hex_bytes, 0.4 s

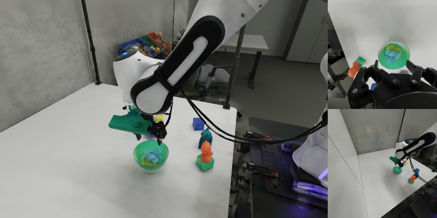R -54 469 507, 15 99 7, -91 11 41, 88. Camera 641, 0 53 85, 100 0 0

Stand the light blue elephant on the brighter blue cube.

82F84D93078D7678CC012
